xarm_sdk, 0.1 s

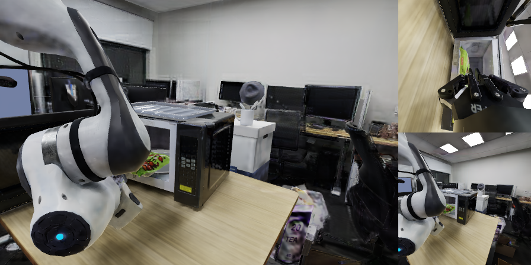R 476 -92 127, 71 69 -14, 12 9 99, 15. Camera 144 -597 373, 78 57 -24, 60 -80 6
arm.set_servo_cartesian([476.1, -92.3, 126.6, 98.2, -1.1, 133.9])
arm.set_gripper_position(141)

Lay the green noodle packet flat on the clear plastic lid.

arm.set_servo_cartesian([490.8, -108.5, 104.6, 98.5, -0.5, 138.3])
arm.set_gripper_position(391)
